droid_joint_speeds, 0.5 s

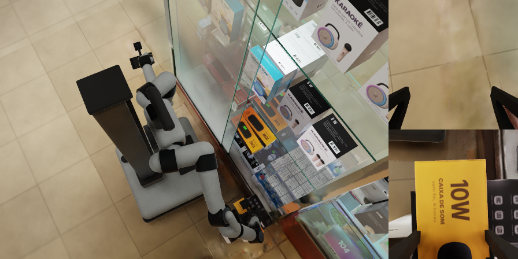R joints -4 74 -36 -64 -5 -46 -45, 271 -437 -231, -2 46 -89, 100 5 0, 56. L joints 10 -1 85 -99 7 59 -2, 124 629 -199, 6 57 -82, 99 -10 0, 89. Torso joints 200. Base. Camera -45 -480 1554, 14 31 -94, 90 -43 0

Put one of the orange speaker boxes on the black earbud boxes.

[0.00, 0.00, 0.01, 0.00, -0.01, 0.00, -0.01, 0.12, 0.00, 0.00, 0.00, 0.00, 0.00, 0.00, 0.00, 0.01, 0.000, 0.000, 0.000, 0.000]
